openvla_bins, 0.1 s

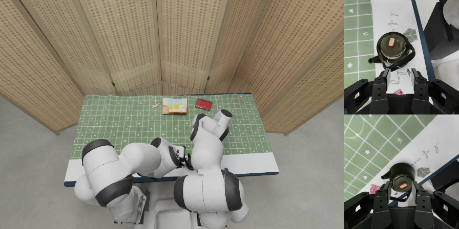R 200 217 1138, -25 69 68, 71 61 -35, 35. L 69 305 1150, 47 48 74, -12 86 -49, 35. Camera 1261, 0 -49 -87

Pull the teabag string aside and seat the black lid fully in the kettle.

128 128 128 128 128 129 105 121 121 123 129 123 129 105
